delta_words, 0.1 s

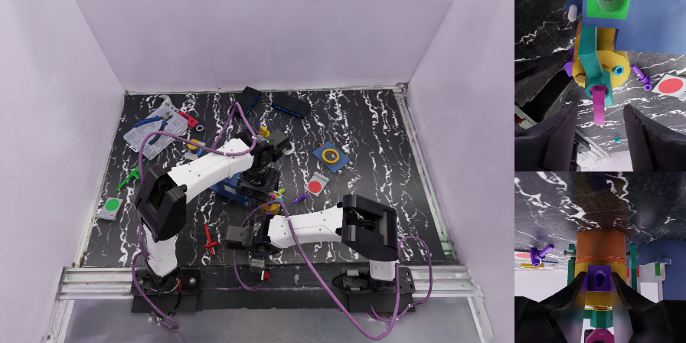R 21 906 353, 7 86 50, -99 -1 15, 22. L 26 835 400, 2 100 2, 35 -3 94, 43. Camera 962, -1 87 50, 100 1 0

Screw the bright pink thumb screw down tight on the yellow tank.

R right 0 tipaway 0 close 22 L left 1 down 2 near 1 tipaway 0 open 1
